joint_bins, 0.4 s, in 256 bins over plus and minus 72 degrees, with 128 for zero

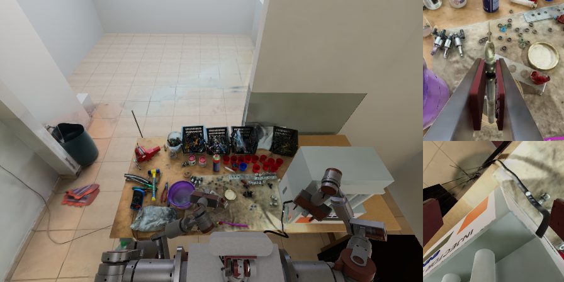R joints 150 -47 -111 -116 87 140 -81, 317 -425 251, 1 1 -100, 67 74 2, 84. L joints -105 -98 164 -119 26 109 -49, 457 90 189, 65 -14 -74, -21 -98 -1, 7. Camera -76 77 1323, 64 0 -77, 1 -100 1

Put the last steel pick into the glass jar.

128 128 128 128 128 128 128 255 130 130 127 131 129 122 126 0
